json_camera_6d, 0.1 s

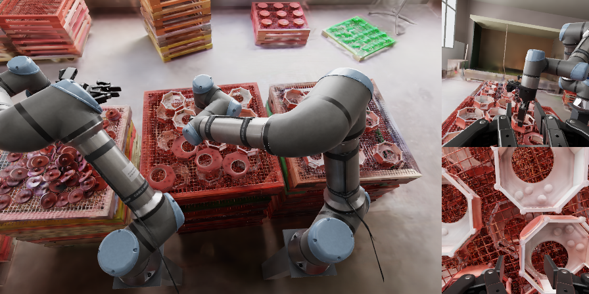R -68 -68 1105, -2 50 87, 97 22 -11, 56. L -407 -217 939, 100 -5 3, 6 77 -64, 34. Camera 954, 0 -53 -85
{"right": {"position": [-0.068, -0.068, 1.105], "rotation": [0.245, -0.838, 0.488, 0.969, 0.220, -0.110], "gripper": 0.056}, "left": {"position": [-0.407, -0.217, 0.939], "rotation": [-0.011, -0.639, -0.769, 0.055, 0.767, -0.639], "gripper": 0.034}}

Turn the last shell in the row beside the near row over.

{"right": {"position": [-0.106, -0.064, 1.079], "rotation": [0.225, -0.839, 0.495, 0.974, 0.208, -0.090], "gripper": 0.058}, "left": {"position": [-0.407, -0.217, 0.939], "rotation": [-0.011, -0.639, -0.769, 0.056, 0.768, -0.638], "gripper": 0.034}}
